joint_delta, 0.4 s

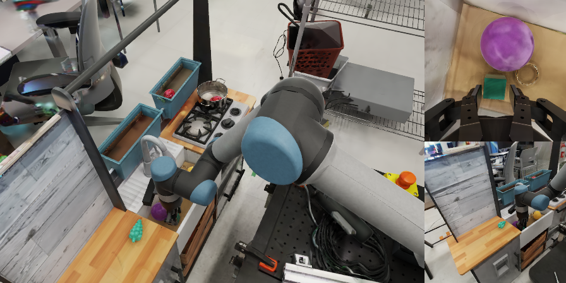R joints -179 -20 79 -147 -90 -17, 685 141 -59, -5 0 -100, 30 -95 -1, 40. Camera 327 539 975, 30 -56 -77, -88 -47 0

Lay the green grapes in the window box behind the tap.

R500457520524500500499
